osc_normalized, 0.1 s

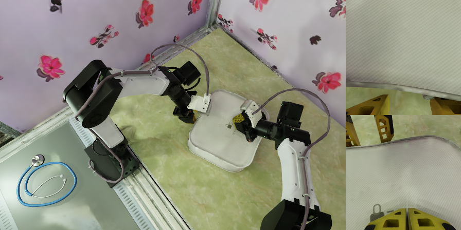R 401 106 101, -18 81 -56, 98 22 0, 0. L 311 222 69, 27 -48 -84, -86 -51 1, 36. Camera 30 2 837, 25 32 -91, 78 -62 0

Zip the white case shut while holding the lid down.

[0.002, -0.002, -0.001, -0.003, -0.002, -0.003, 1.00, 0.050, 0.021, 0.000, 0.001, 0.004, 0.004, 0.23]
